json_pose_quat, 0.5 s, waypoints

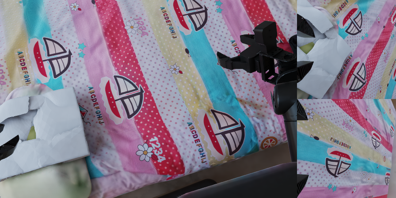R 479 -332 162, 77 23 -59, 29 -96 -1, 94. L 402 366 234, 43 -47 -77, -80 -59 -9, 46. Camera 160 54 929, 29 -10 -95, -34 -94 0
{"right": {"position": [0.479, -0.332, 0.162], "rotation": [0.068, -0.882, -0.127, -0.448], "gripper": 0.094}, "left": {"position": [0.402, 0.366, 0.234], "rotation": [0.112, 0.832, -0.438, 0.320], "gripper": 0.046}}

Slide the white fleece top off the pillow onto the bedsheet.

{"left": {"position": [0.434, 0.395, 0.185], "rotation": [0.145, 0.706, -0.670, 0.178]}}
